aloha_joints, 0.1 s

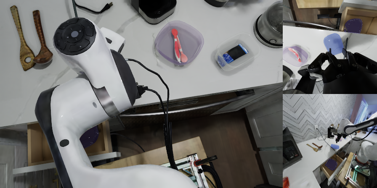R joints 15 -37 -12 -155 -13 126 12, 379 15 125, 12 -3 -99, 0 100 -3, 49. Camera 136 -28 763, 26 -7 -96, -26 -96 0
[0.269, -0.646, -0.203, -2.702, -0.220, 2.204, 0.202, 0.56]

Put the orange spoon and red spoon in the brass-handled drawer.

[0.221, -0.503, -0.353, -2.561, -0.228, 2.204, 0.035, 0.55]
